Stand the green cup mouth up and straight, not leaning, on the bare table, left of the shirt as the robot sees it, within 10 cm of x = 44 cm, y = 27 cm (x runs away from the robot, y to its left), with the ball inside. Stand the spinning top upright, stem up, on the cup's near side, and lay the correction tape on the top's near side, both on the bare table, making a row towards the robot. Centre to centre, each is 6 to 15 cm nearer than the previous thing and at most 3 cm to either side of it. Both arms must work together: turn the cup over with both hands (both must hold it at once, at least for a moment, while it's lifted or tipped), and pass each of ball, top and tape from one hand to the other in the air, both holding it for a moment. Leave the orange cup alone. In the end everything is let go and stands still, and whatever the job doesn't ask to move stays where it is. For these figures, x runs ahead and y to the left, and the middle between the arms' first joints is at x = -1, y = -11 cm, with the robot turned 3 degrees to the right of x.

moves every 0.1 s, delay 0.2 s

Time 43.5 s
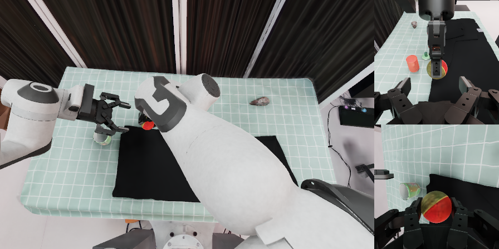C569 R464685324439579500579561502043e530565236 L452675324583556501502500400078e421558238

R500502501 L500502502
R500502500 L500501502
L500501502
L500500502
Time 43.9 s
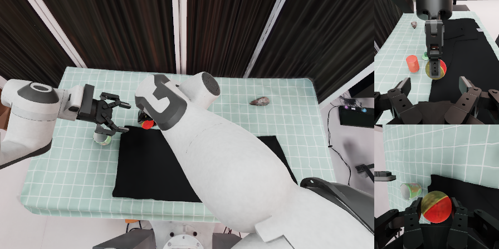C569 R464686324439579499579561502043e530565237 L452676324583556501502500400078e421558239

L500500502
hold
hold
hold
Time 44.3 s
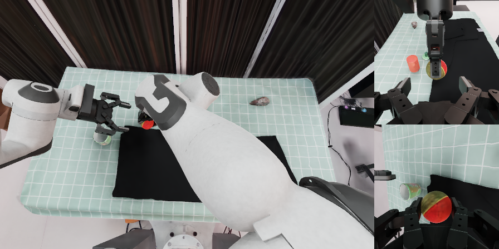C569 R464686324439579499579561502043e530566237 L452676325583556501502500400078e420559239

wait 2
L505502499
L509505499
L520512498
L529519498
L531522497
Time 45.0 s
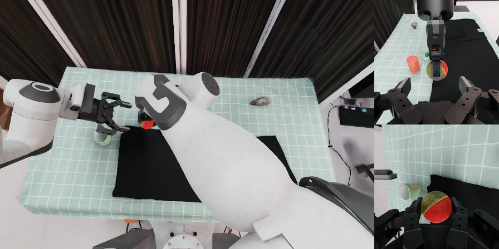C569 R464686324439579499579561502043e530566237 L454676325584555501501500400078e421559240

L530522496
L520516495
L511510496
L503505497
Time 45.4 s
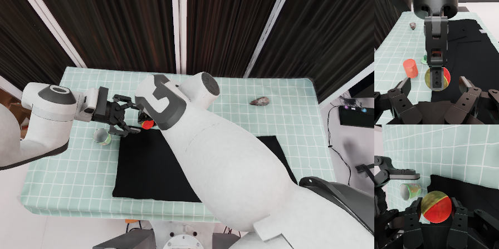C569 R464686324439579499579561502043e530566237 L463682325584554500501499400078e422561243

L500502497
L500502497
L500501497
L500501496
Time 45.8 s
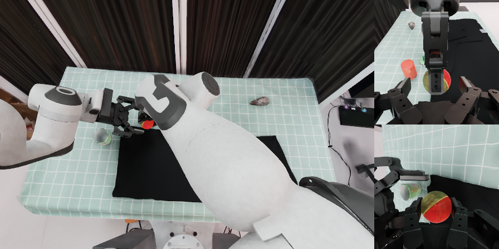C569 R464686324439579499579561501043e530566237 L464683325584555500501499400078e422561244

L500500496
L500498497500499501460
L499497498500499501460
L498496499500499501460
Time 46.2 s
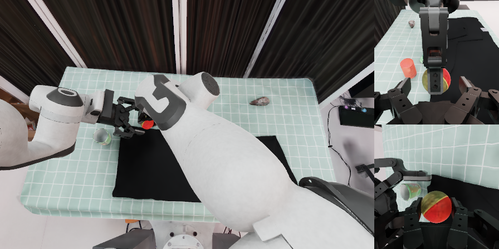C569 R464686324439579499579561502043e530566237 L464684325583555501501500400077e422561244

L499496499500500501460
L499496499500500501460
L499497500500500500460
L500498500500500500460
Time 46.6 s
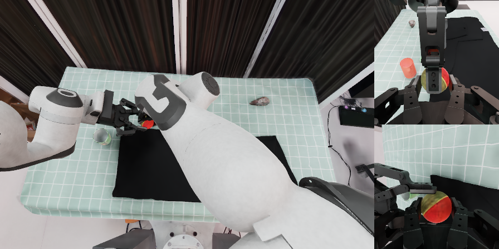C569 R464685324439579499579561502043e530566237 L464684325583556501502500400043e422561243

L500498500500500500460
R501502499
R501502499
R501502499
R501502499
R501502499
R501502499
R502501499500500500525
R503500499500500500525
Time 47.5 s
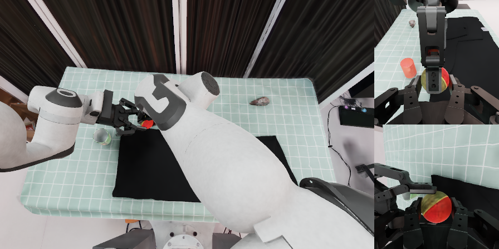C569 R463685324439579499579561502043e530565237 L464683325583556502502500400043e422560243

R508493499500500500525
R513486500500500500518
R524479504501498497507 L500501499
R535475505502496493500 L500503498499500501490
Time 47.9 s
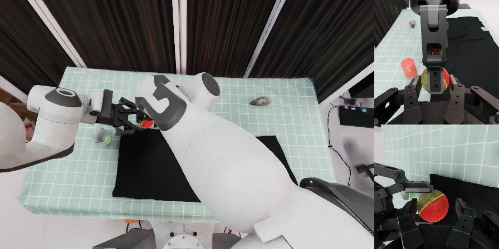C569 R465686324439579499579561500068e531565236 L463682325583556502502501400043e422560242

R552492511504491482500 L489505496499500508490
R568512517506488472500 L476507495499499515490
R578533522507485464472 L454507492499499528490
R577546525507484461472 L438506488498501538490
